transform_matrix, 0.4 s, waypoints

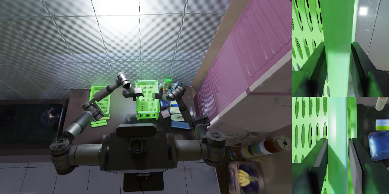R 501 -160 212, 49 20 -85, -1 -97 -24, 16. L 504 22 205, 18 -19 -97, 1 98 -19, 16. Camera -132 -33 1419, 46 -2 -89, -4 -100 0
right matrix: 0.874 -0.009 0.486 0.501 -0.122 -0.972 0.202 -0.160 0.471 -0.236 -0.850 0.212; gripper: 0.016
left matrix: -0.984 0.013 0.176 0.504 -0.020 0.982 -0.185 0.022 -0.176 -0.186 -0.967 0.205; gripper: 0.016

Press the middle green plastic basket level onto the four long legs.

right matrix: 0.874 -0.008 0.486 0.501 -0.113 -0.976 0.186 -0.159 0.473 -0.218 -0.854 0.213; gripper: 0.000
left matrix: -0.984 0.013 0.177 0.504 -0.024 0.978 -0.206 0.022 -0.175 -0.207 -0.963 0.202; gripper: 0.000
